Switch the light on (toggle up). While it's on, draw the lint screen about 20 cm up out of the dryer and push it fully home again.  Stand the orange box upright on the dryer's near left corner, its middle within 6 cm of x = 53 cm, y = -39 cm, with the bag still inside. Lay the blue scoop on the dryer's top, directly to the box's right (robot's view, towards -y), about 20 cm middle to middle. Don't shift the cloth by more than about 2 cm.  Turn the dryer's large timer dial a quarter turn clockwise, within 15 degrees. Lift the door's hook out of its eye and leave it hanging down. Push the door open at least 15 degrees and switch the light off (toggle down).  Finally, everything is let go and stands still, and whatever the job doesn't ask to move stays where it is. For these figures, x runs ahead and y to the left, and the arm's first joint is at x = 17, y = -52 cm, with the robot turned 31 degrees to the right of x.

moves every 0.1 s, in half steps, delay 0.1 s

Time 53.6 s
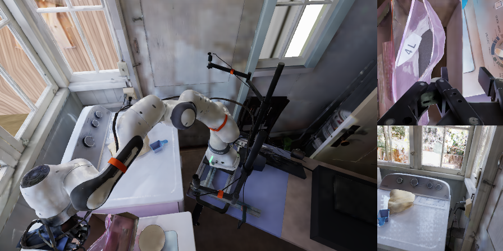C549 R396699282499596471400501509046e482636386

R495564490497496503500
R495554490495496503500
R495548490495496503500
R493530489495496503500
R491518489497496503500
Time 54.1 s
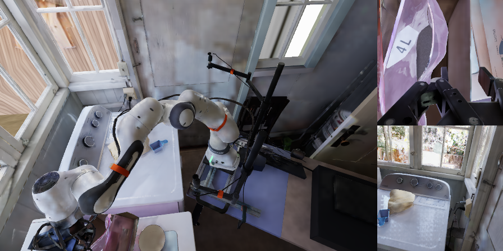C549 R396709282499596471400501509046e481637387

R491508487497494503460
R492504485497494503460
R492504485497494503460
R492504485497496503467
R492504485497496503477
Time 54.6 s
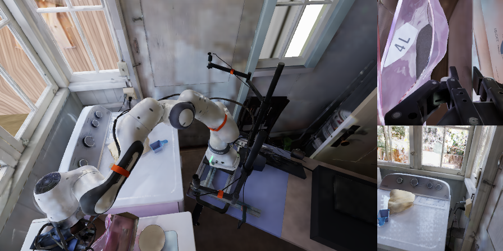C549 R396710282499596471400501508019e480637387

R493504488498498501486
R495502490498498501495
R497502491
R497502491
R498500493
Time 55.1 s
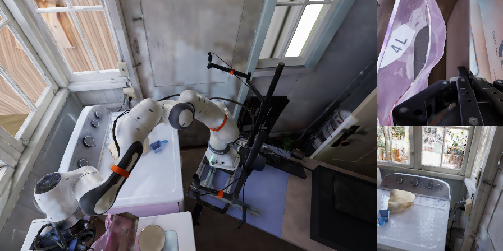C549 R395711281498595470400500507004e480637387

R500500494
hold
hold
hold
hold
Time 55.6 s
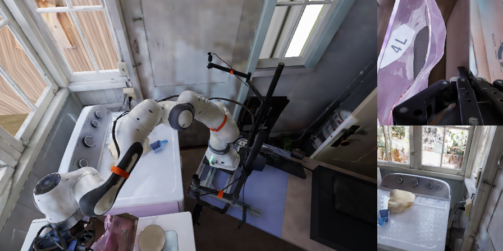C549 R395711280498595469400500506004e480638387

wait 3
R505480510
R509458517
R519436543
R525416570501500498497
R536418613501498496497
R548432648504494495497
R558454671506492493497
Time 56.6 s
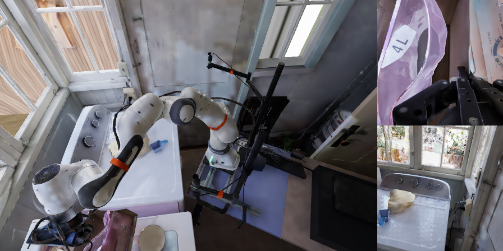C549 R395704286498594467400500506004e482633392

R564470679506492493497
R570480679506494495497
R574484674505494497497
R579486669506496500497
R585488665506496500497
